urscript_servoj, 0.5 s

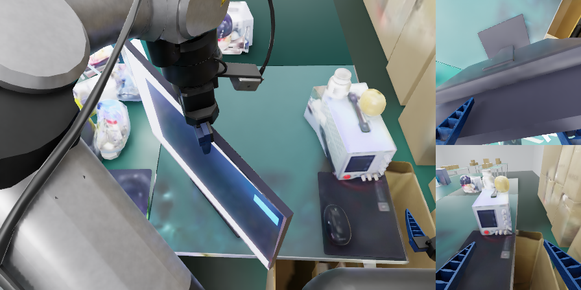R joints 32 -12 7 -116 68 -5 -15, 348 -225 157, 96 11 -25, 11 -99 -3, 101. L joints 43 149 47 -92 -50 -65 -46, 417 273 365, 8 -2 -100, -94 -34 -7, 101. Camera -1 203 864, 60 5 -80, 3 -100 -4
servoj([0.5615, -0.2083, 0.1255, -2.0288, 1.1787, -0.0859, -0.2561]) # right
rq_move(0) # right
servoj([0.7499, 2.5921, 0.8276, -1.6084, -0.8715, -1.1402, -0.8101]) # left
rq_move(0) # left

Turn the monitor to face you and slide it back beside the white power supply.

servoj([0.7640, 2.6339, 0.8200, -1.5568, -0.8450, -1.1387, -0.8913]) # left
